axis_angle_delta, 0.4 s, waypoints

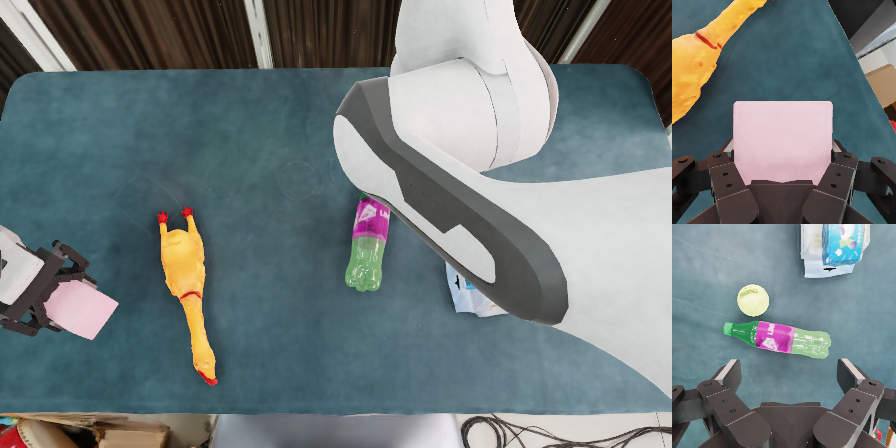R 477 -59 274, 0 0 -100, -100 -9 0, 85. L 295 446 116, -10 -23 -97, -92 40 0, 64. Camera 133 11 875, 39 4 -92, 7 -100 -1

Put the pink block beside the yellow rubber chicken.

right position: 0.0 0.0 0.0; rotation: -0.81 -0.20 0.55 0.1; gripper: 8.5
left position: 4.6 -16.3 2.7; rotation: 0.02 -0.03 1.00 12.9; gripper: 2.4
